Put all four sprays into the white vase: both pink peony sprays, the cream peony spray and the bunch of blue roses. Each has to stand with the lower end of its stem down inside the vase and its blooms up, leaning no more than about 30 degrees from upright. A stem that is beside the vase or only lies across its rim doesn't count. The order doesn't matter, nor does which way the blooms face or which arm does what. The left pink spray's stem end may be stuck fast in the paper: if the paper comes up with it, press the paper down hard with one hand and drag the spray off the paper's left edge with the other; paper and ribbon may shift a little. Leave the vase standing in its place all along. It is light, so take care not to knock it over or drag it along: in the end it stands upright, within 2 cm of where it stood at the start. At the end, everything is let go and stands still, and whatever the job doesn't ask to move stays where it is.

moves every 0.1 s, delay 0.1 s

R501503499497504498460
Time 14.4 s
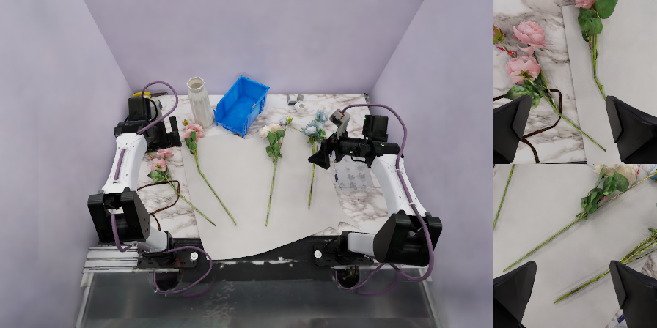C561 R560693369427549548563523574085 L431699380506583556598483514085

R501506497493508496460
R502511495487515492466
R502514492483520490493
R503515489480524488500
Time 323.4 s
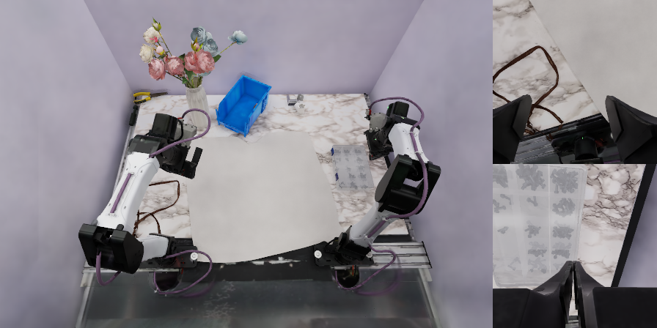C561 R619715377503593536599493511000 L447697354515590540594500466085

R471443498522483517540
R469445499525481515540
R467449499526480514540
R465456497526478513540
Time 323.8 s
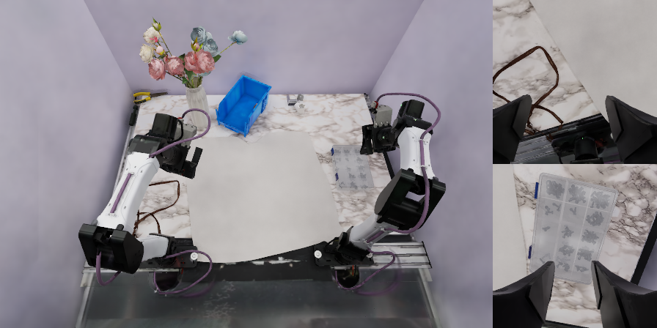C561 R610702377480583553596507525056 L447697354515590540594500466085

R466460498527478512530
R468461501528478512508
R468459502530478511500
R468456503532478511500
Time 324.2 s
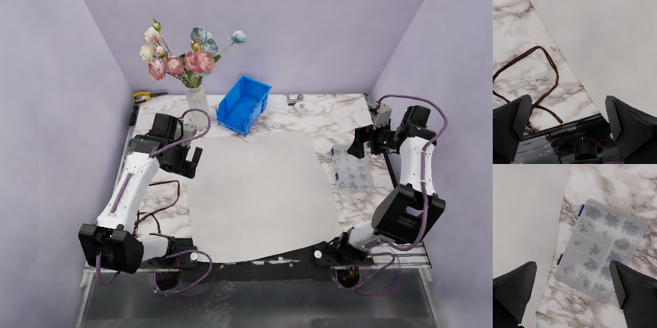C561 R599695376457566562588515545085 L447697354515590540594500466085

R468455503533479511500
R470456503532480510500
R473457503530481509500
R479462502526484507500
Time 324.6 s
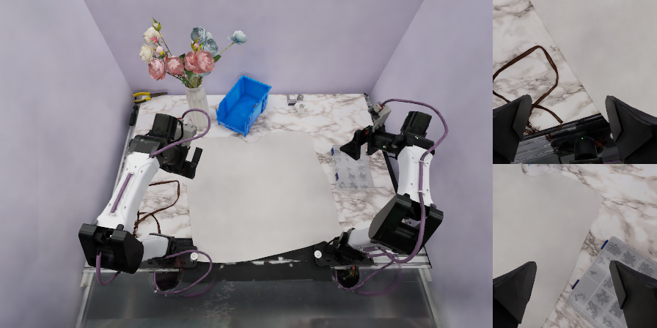C561 R588688377438543566576514563085 L447698354514591540594500466085

R483467501523487505500
R491474500518492502500
R497479500513496500500
R501482500510498499500
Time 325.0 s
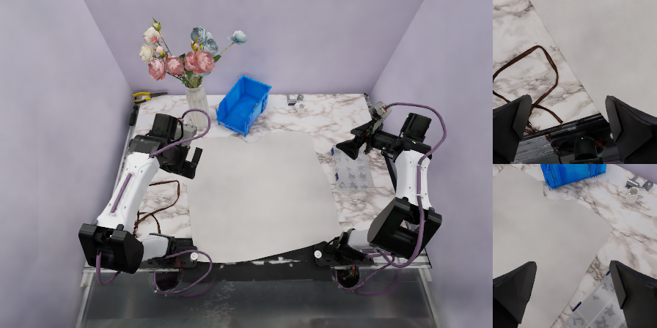C561 R584684378430531564570510571085 L447698353514591540594500466085

R502486500507499499500
R503488499506500498500
R503489499505501498500
R503490499504501498500
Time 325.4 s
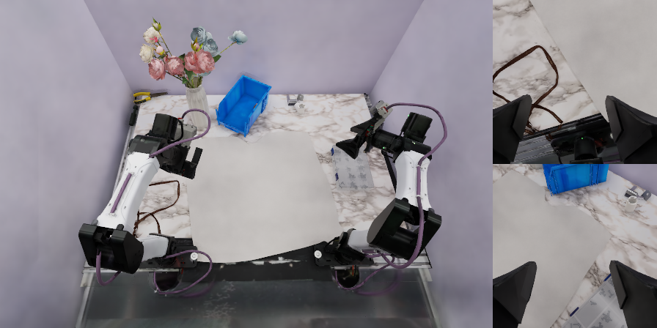C561 R583681378429527564568506573085 L447698353514591540594500466085

R502493499503500498500
R502497500
R503499501
R503500501
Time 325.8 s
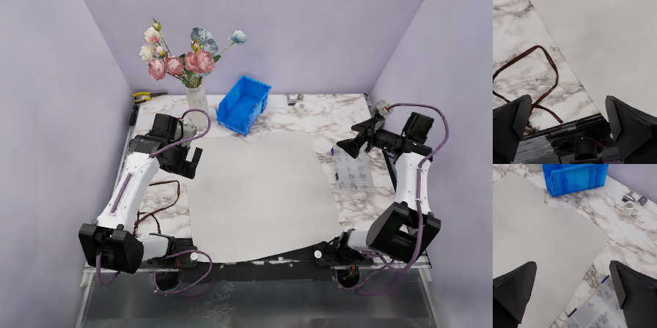C561 R583680378429526565568504573085 L447698353514591540594500466085

R502500501
hold
hold
hold
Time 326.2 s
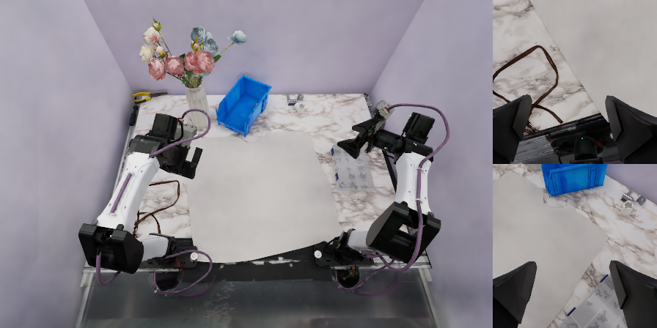C561 R584679378429527565568503573085 L447698353514591540594500466085

hold
hold
hold
hold
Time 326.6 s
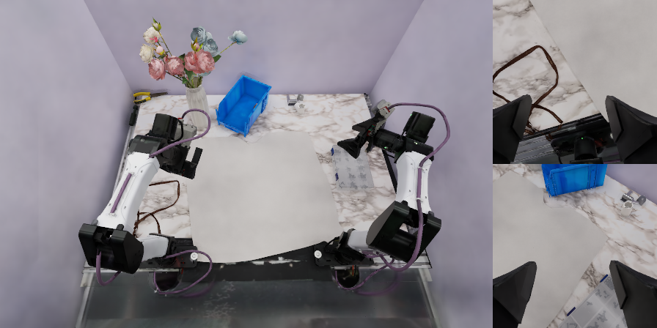C561 R584680378429527565568504573085 L447698353514591540594500466085

hold
hold
hold
hold
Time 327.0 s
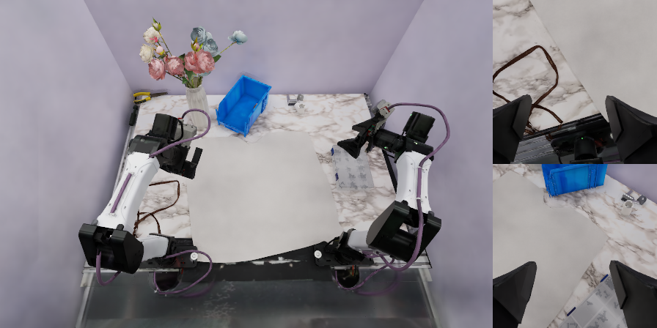C561 R584680378429527565568504573085 L447698353514591540594500466085

hold
hold
hold
hold
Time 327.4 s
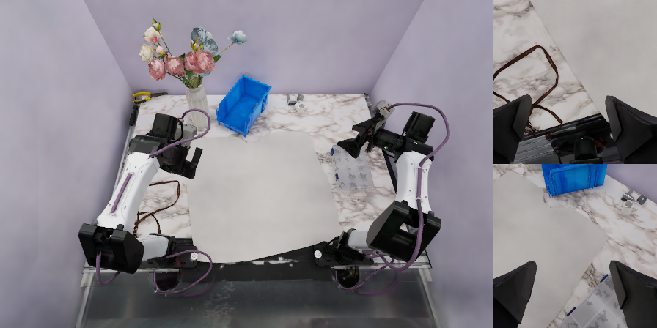C561 R584680378429527565568504573085 L447698353514591540594500466085

hold
hold
hold
hold
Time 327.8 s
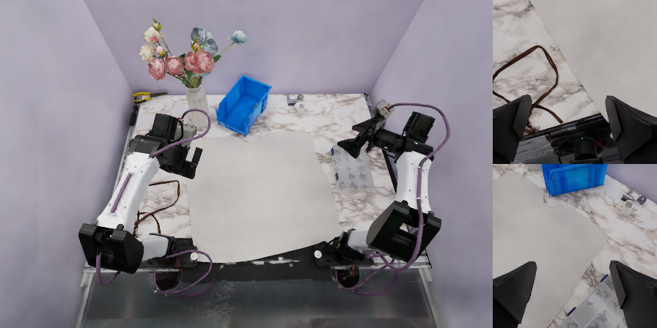C561 R584680378429527565568504573085 L447698353514591540594500466085

done
